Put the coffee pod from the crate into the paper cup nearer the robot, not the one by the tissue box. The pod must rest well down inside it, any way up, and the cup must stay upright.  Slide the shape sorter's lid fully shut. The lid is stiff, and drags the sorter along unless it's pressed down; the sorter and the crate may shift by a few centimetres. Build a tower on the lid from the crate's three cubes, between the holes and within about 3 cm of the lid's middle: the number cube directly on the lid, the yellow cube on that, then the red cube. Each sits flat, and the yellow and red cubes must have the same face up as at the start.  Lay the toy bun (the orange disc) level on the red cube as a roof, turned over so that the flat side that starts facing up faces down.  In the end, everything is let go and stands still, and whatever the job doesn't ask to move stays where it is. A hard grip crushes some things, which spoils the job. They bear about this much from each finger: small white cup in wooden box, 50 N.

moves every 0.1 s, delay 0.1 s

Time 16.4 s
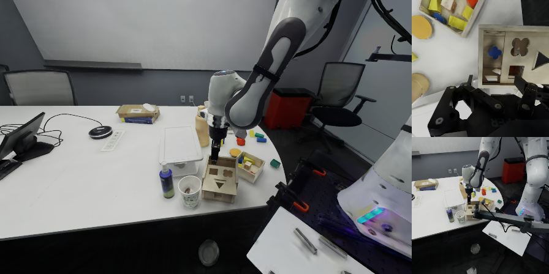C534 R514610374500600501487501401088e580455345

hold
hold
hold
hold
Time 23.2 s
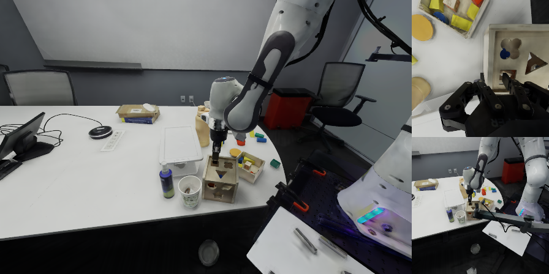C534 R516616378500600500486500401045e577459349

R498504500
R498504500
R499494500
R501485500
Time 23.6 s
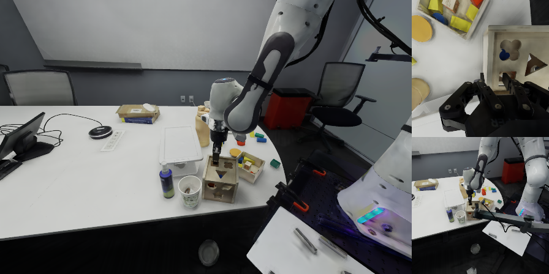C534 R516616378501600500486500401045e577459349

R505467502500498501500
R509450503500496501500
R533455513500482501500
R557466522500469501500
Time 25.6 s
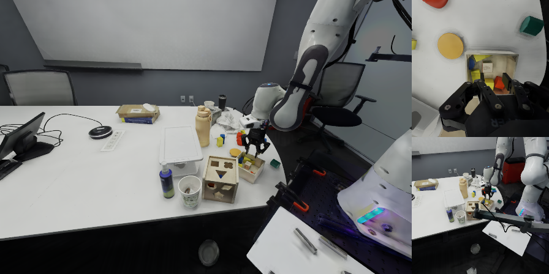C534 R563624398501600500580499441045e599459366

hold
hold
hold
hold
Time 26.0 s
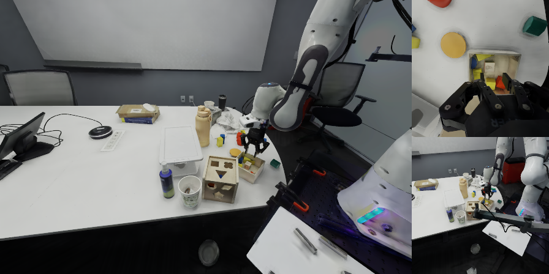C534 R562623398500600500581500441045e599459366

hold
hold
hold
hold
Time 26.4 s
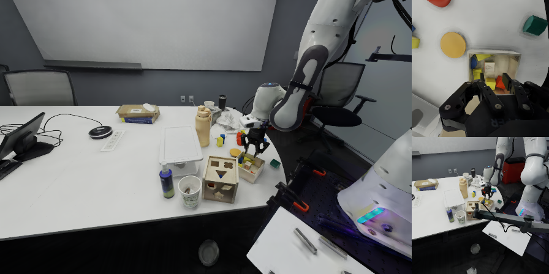C534 R562623398500600500581500441045e599459367

hold
R501508499
R501517500
R501530500
R501540502
R499541504
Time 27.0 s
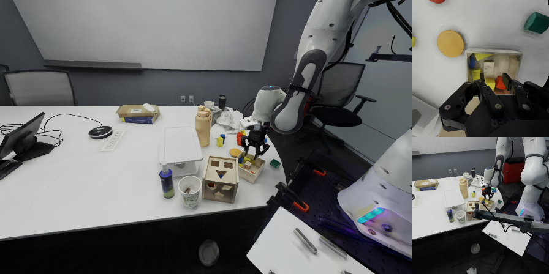C534 R563627397499600499581501441045e597462369

R498538505
R497533507
R498529508
R498520508502501498500
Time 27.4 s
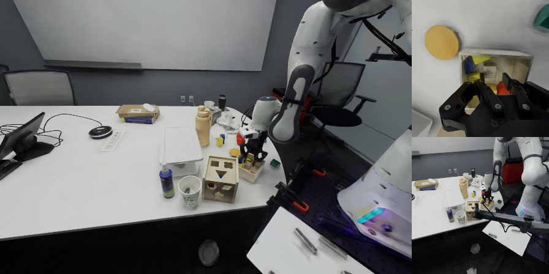C534 R563637396498600498581500442045e592470373

R499512508502501498500
R499506507502501498500
R499502507
R500501506
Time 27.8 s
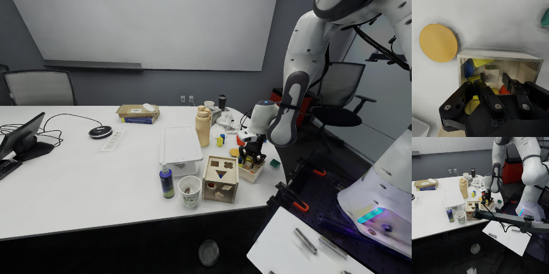C534 R562641397499600498582500442045e589474375

R500501506
R500501504
R500501502
hold
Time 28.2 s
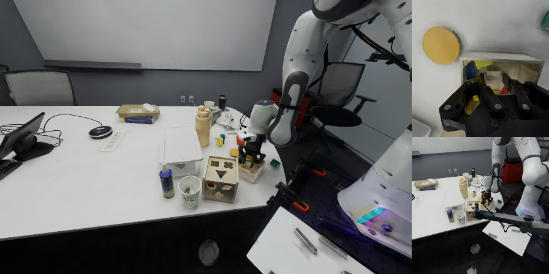C534 R562641398500600500581500441045e588474374

hold
hold
hold
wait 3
R500500500500500500460
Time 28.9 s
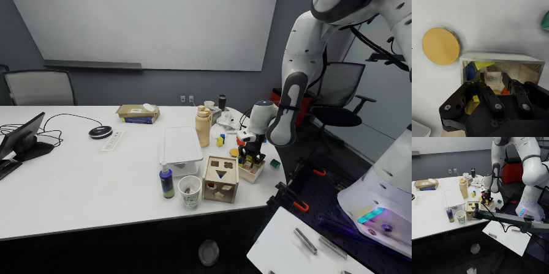C534 R562642398500600500581500441045e588475374

R500500500500500500460
R500500500500500500460
R500500500500500500470
R500500500500500500472
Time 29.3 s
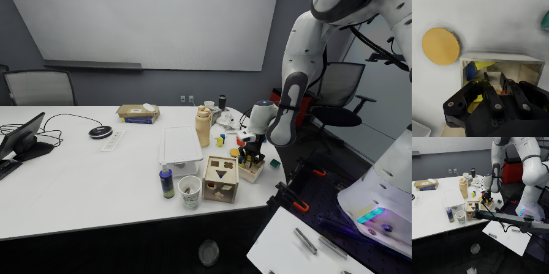C534 R562642398500600500581500441029e588474374

R500500500500500500472
R500500500500500500472
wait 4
R501493498
R502485496
R502471496
R503457495
R501437492499504500490
R500421490499508499490
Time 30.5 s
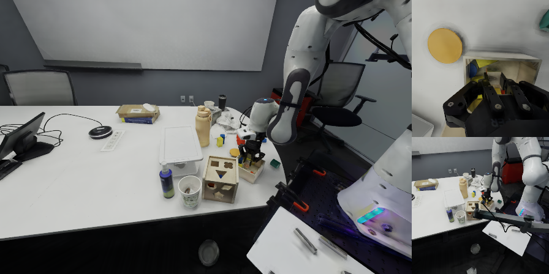C534 R561637398499600501581501441029e590470372

R495411483499518499490
R491407476500527498490
R479415464500533498490
R469426456499537498490
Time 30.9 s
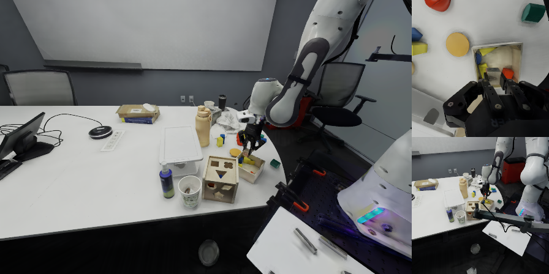C534 R556616397498600500568501427029e600455362

R459446446499538498490
R454462442499539498490
R450478439499538498490
R448488440499537498490
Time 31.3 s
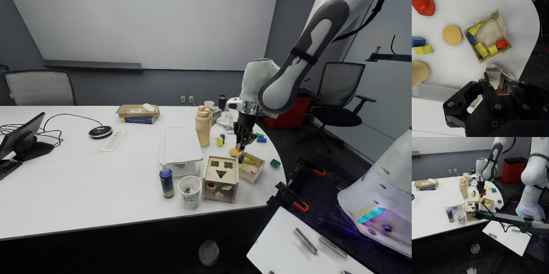C534 R541601383499600501536501407029e600445346

R452498447499534499490
R456504456499532499490
R470512472499526499490
R481519484499521498490
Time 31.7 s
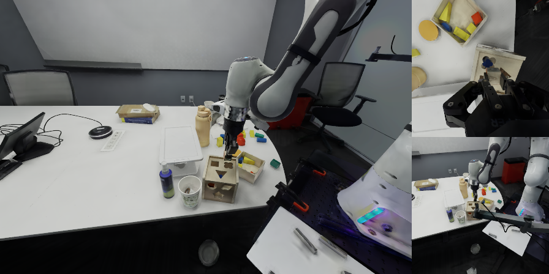C534 R525599366499600501503501400029e593445340

R491517495499513498490
R496513501499507499490
R498507502500504500490
R498503502
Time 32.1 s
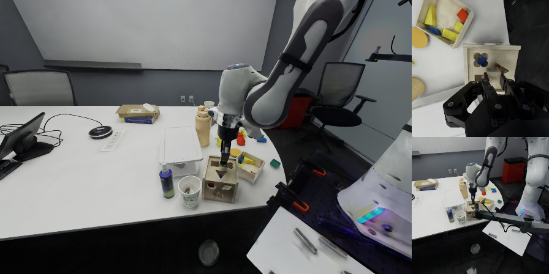C534 R522603363500600500489500401029e588447341

R498500500
R498500499
hold
hold
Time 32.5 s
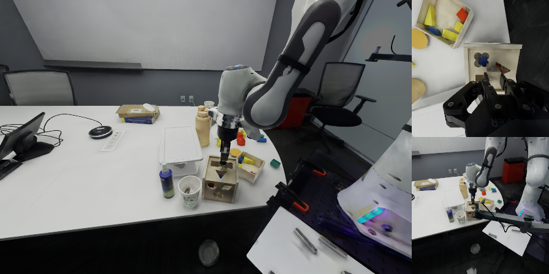C534 R522604364500600500487500401029e588448341

hold
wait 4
R500504500
R500508500
R499512500
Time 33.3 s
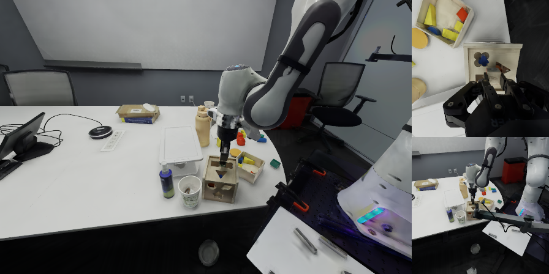C534 R522604364500600501487501401029e587448341

R498514501
R497515501499499500490
R496514502
R497510502
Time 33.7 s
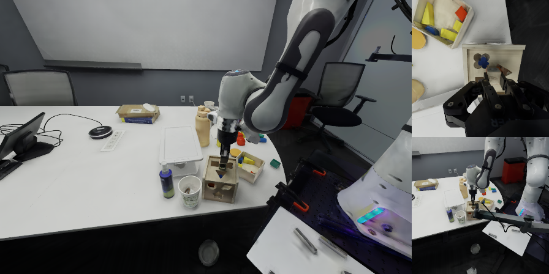C534 R522608364500600500488500401029e585450343

R497506502
R497503501
R497501501
R498500501
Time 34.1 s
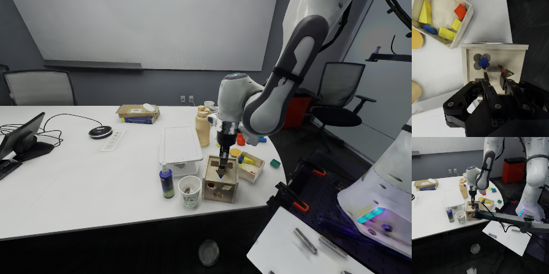C534 R521610364500600500488500401029e584452344

R498500501
hold
hold
R500500500500500499521
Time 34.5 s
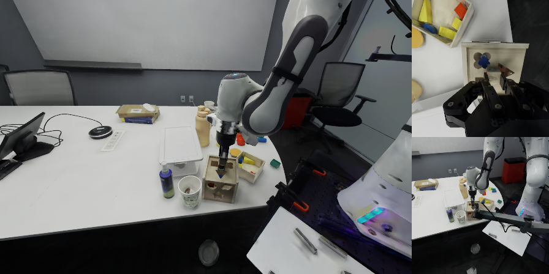C534 R521610364500600500488500401029e583452344

R501500500500500499521
R501500500500500499521
R501500500500500499512
hold
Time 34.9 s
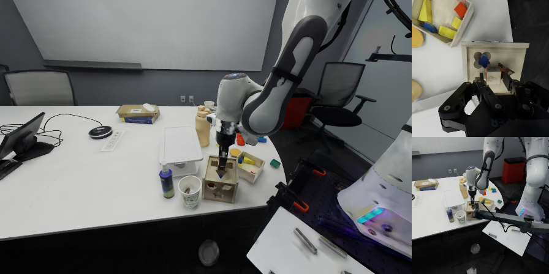C534 R521610364500600500488500401049e583452344

hold
hold
hold
hold
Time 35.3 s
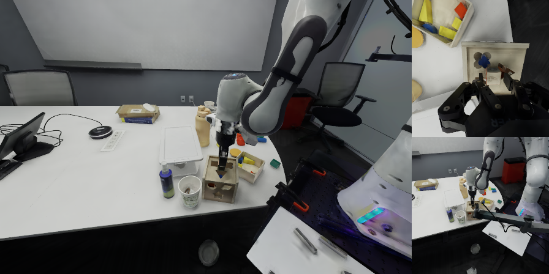C534 R521610364500600500488500401050e583452344

hold
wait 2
R502492499
R504484498
R511472500500497500460
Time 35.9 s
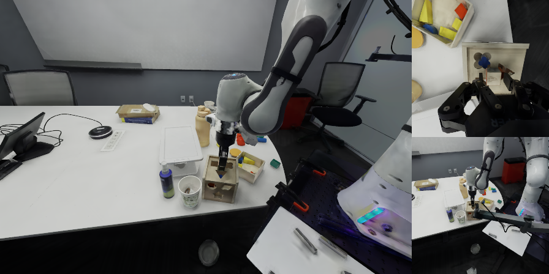C534 R521610364501600500488500401050e584451344

R517460503500493501460
R539466512500481501460
R560477520500471501465
R578494524500462500476
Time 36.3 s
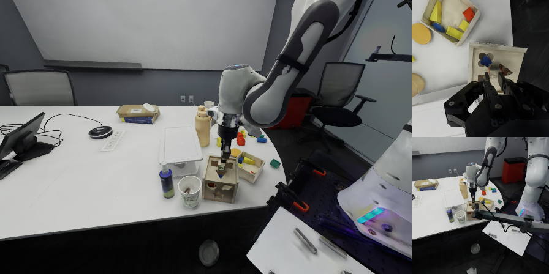C534 R525603367501600500499500400020e589448342

R584507524499458501486
R576524520499454502500
R567538516499452503500
R549547512499455503500
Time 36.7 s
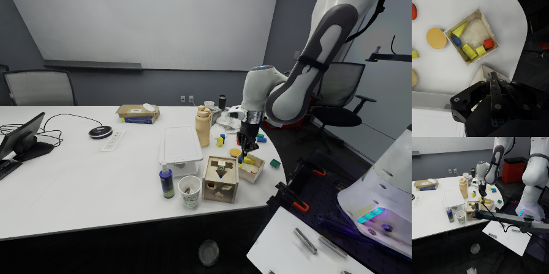C534 R549606376503600500540499408001e597446346

R532554509498460504500
R518548503498469504500
R509542500499476503500
R500527499499484503500
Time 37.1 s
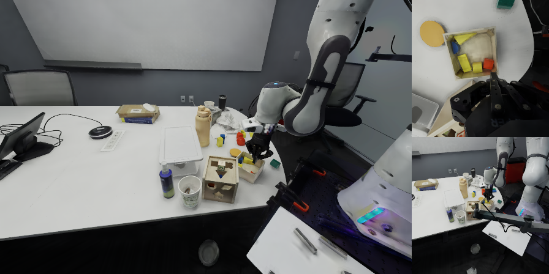C534 R562620379503600500571498430001e595453357

R495514499500490503500
R493504501500494503500
R494499502500497504500
R495498501500498504500
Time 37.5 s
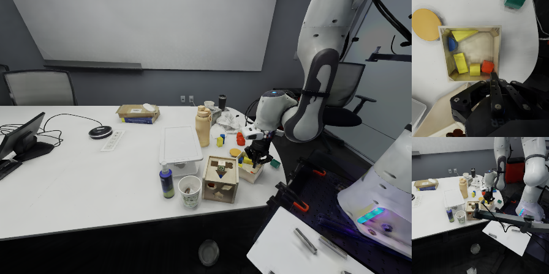C534 R563625379503600500577497436001e590458360

R496498500500498503500
R497499500500499503500
hold
hold
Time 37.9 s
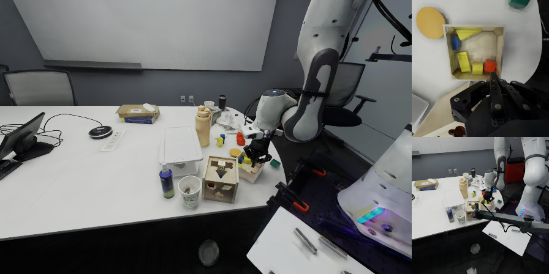C534 R561625380501600500578500438001e590458360

R502500497
R502500497
R501500498
hold
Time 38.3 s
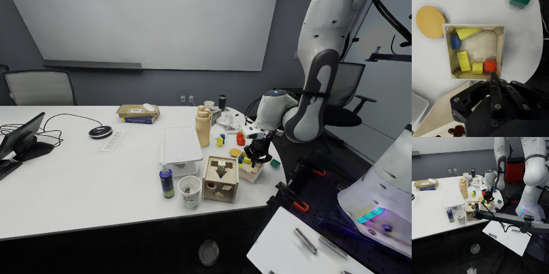C534 R562625379500600500578500438001e590458360

hold
hold
R501507500
R501514500
R501526499
